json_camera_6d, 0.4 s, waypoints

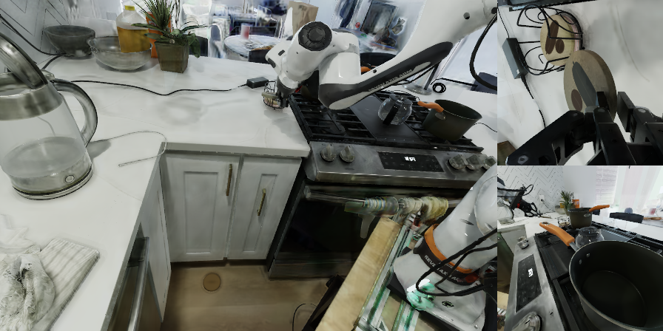R 108 -246 856, -10 9 99, -4 99 -10, 13. Camera 465, 14 -76 -63
{"arm": {"position": [0.108, -0.246, 0.856], "rotation": [0.994, 0.046, 0.099, -0.036, 0.995, -0.097], "gripper": 0.013}}

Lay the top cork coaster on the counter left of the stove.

{"arm": {"position": [0.096, -0.179, 0.878], "rotation": [0.988, 0.054, 0.146, -0.047, 0.997, -0.056], "gripper": 0.000}}
